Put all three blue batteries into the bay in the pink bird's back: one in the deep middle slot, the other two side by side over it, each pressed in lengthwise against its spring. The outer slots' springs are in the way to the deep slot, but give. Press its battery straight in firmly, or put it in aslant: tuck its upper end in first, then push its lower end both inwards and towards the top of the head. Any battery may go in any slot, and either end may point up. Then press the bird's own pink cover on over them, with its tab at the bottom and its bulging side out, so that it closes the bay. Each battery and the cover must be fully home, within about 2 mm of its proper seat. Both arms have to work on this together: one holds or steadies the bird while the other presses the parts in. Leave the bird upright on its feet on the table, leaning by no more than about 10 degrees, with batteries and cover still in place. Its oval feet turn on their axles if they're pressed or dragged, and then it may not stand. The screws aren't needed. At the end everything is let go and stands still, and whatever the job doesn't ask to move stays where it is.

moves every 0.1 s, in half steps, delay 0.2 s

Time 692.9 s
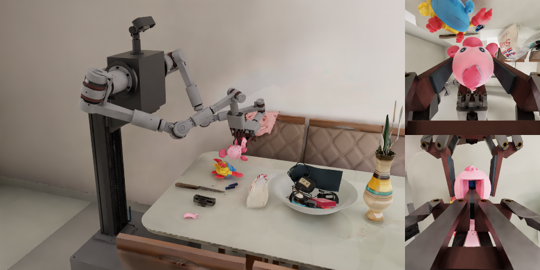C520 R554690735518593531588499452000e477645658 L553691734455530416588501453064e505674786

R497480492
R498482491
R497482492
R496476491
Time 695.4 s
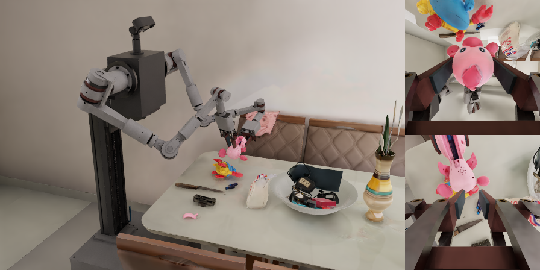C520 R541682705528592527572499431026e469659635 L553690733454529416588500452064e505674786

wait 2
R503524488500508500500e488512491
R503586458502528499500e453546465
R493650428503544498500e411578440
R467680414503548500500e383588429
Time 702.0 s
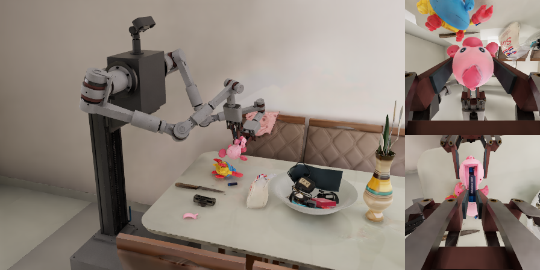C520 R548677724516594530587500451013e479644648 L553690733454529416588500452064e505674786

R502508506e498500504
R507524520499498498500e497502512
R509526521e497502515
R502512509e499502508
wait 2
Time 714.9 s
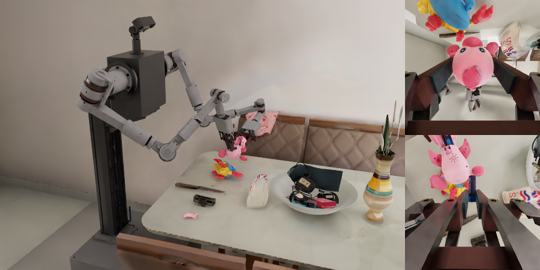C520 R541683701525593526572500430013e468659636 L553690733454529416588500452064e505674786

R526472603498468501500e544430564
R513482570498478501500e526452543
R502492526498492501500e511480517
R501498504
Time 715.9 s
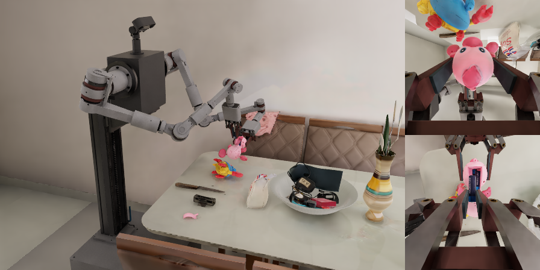C520 R547677726516594531588501452013e479645650 L553690733454529416588500452064e505674786

R504512509e499502506
hold
hold
hold
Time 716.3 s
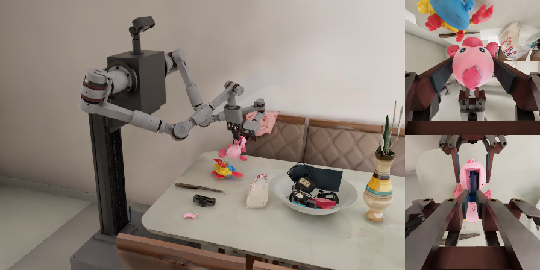C520 R549680727516594531587501451013e478645651 L553690733454529416588500452064e505674786

hold
R502508509500498497500e498504504
R505522524e495504514
R504524525e497502515
R501512512e499500508
hold
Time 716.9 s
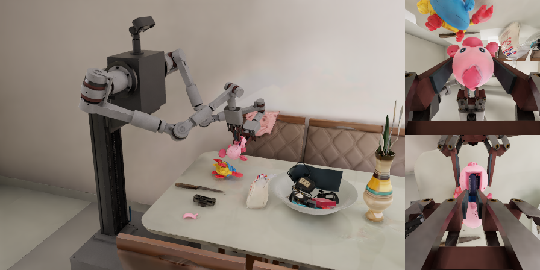C520 R550683730517593531588500452013e478645652 L553690733454529416588500452064e505674786

hold
hold
hold
R500500500500500500514
R500500500500500500507
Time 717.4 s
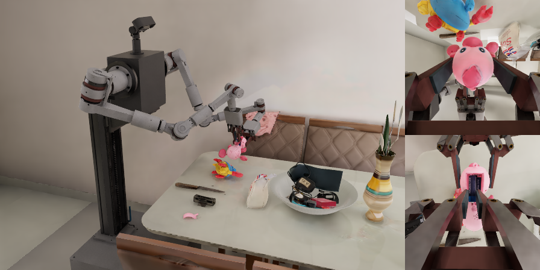C520 R550683731517594531588500452013e478645653 L553690733454529416588500452064e505674786

hold
hold
R497494490
R494488479
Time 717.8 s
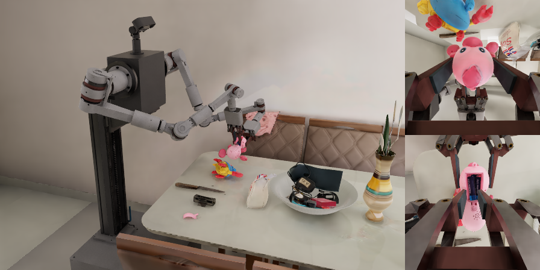C520 R550684731517594531588499452021e478645653 L553690733454529416588500452064e505674786

R496486478
R500494487502500499479
R502500496502500499479
R502504499500500500491
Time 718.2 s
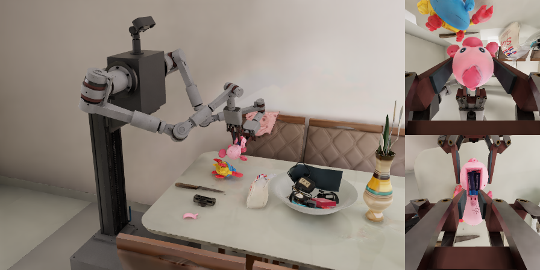C520 R549682728517594531588499453015e478646651 L553690733454529416588500452064e505674786

R502504499
R505510506
R508518514
R505514514
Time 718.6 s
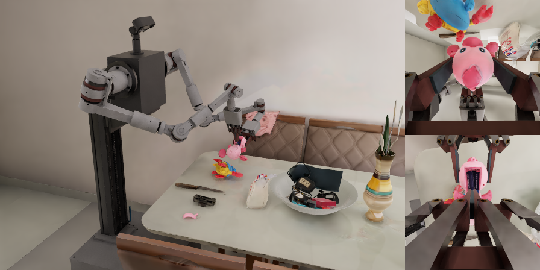C520 R550682728518593531588499452000e478646651 L553690733454529416588500452064e505674786

R505508514
R508508514
R508510514e496498521
R508510517e497498522
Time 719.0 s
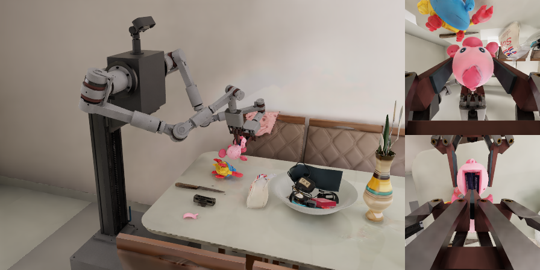C520 R551686731517593532588500452000e477646653 L553690733454529416588500452064e505674786

R505506516
R504504509
R506504511
R506506511
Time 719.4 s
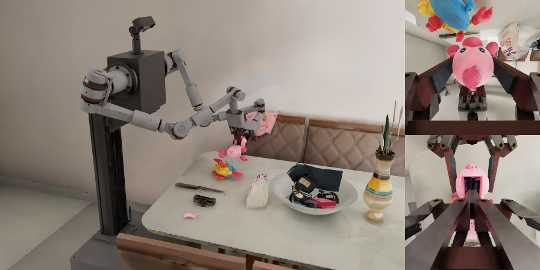C520 R553687733517593531588499452000e477645656 L553691733454529416588500452064e505674786

R502504506
hold
R498490497
R496480491
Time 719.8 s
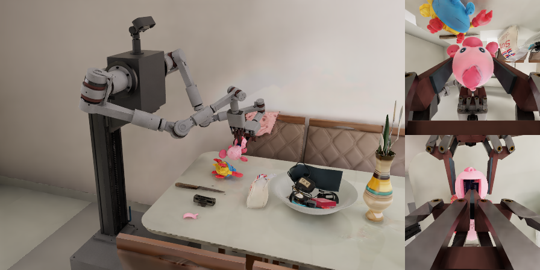C520 R554688734517593531588499452000e477644657 L553691734455530416588501453064e505674786

R496480491
R496480491
R494476489
R496478491
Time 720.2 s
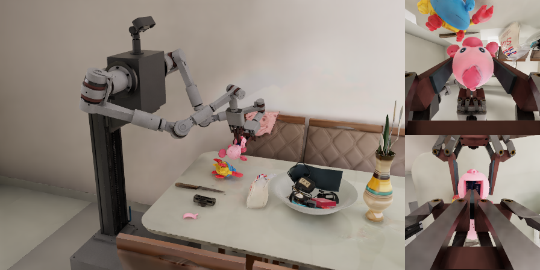C520 R552685734517593531588499453000e478644657 L553690733454529416588500452064e505674786

R497480490500500500540
R495476486500500500540
R496478488500502500537
R499490496500502500518
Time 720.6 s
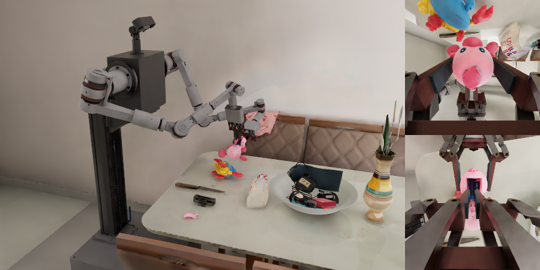C520 R551680731517594531588499453018e478644655 L553690733454529416588500452064e505674786

R500498500500500500505
hold
hold
R499500496500498497500e498504494
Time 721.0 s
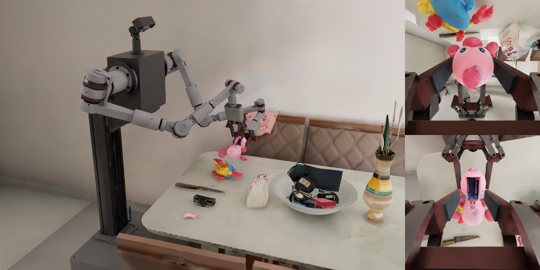C520 R550678730517594531588499453045e479643654 L553690733454529416588500452064e505674786

R495504481499492496500e495512484
R491508462496484495500e492520473
R487514444495476494500e488528461
R481518429494470492500e482536451
R472524418493468490500e475542441
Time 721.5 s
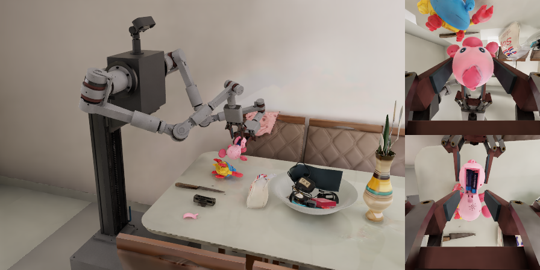C520 R549679725518593531592495461045e477646650 L553690733454529416588500452064e505674786

R466528410491464489500e470546435
R458532402490462490500e463548432
R450532402489460489500e458546432
R444534404487460490500e453544432
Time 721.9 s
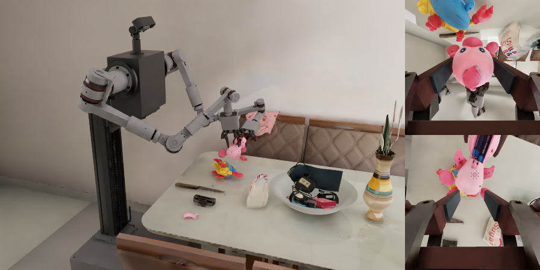C520 R542684707516594530598486489045e472655637 L553690733454529416588500452064e505674786

R442534408487462493500e453540438
R442532418487464493500e452536444
R447528427490468493500e454532450
R452524441491474494500e460524458
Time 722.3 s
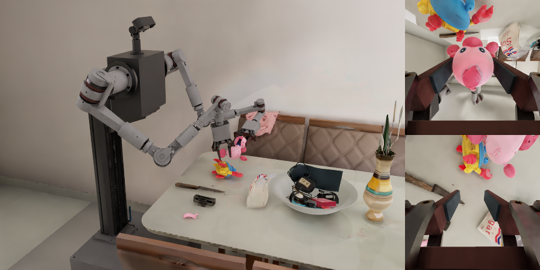C520 R530691687515596525595479522045e463664624 L553690733454529416588500452064e505674786

R463518455492480496500e471516469
R479510476494488499500e483508485
R491502492e495502494
hold
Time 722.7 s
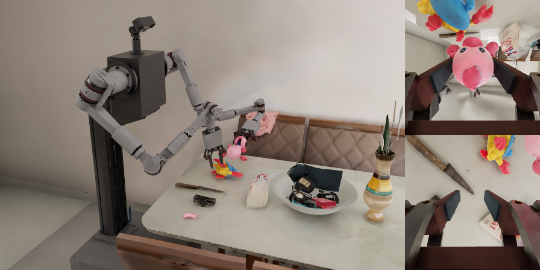C520 R521695676514597522589478540045e455669616 L553690733454529416588500452064e505674786

hold
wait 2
R499502496e498502497
R497508487499494498500e493504490
R492516473496486498500e485506481
